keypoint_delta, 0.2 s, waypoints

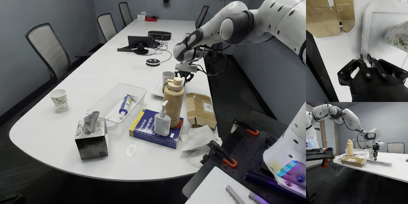R 228 586 1047, -1 100 0, -97 -1 24, 25. Camera 641, 2 58 81, 100 -3 0

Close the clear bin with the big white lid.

R500485495476500502525501490
